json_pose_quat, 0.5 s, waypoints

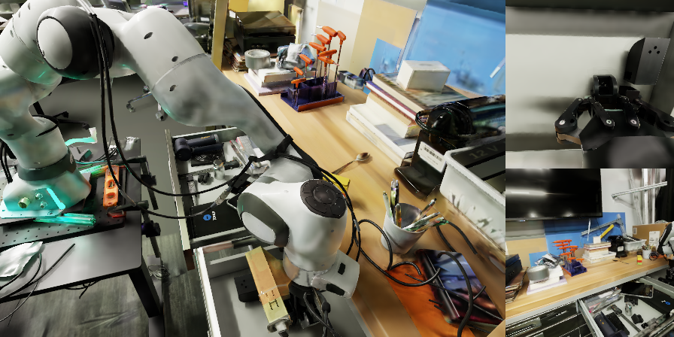R 534 -464 221, -2 2 -100, -5 100 2, 44. Camera 363 -742 859, 20 75 -63, 97 -25 0
{"arm": {"position": [0.534, -0.464, 0.221], "rotation": [0.011, 0.025, -1.000, -0.010], "gripper": 0.044}}

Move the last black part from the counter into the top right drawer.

{"arm": {"position": [0.538, -0.470, 0.213], "rotation": [-0.004, 0.025, -1.000, 0.002], "gripper": 0.004}}
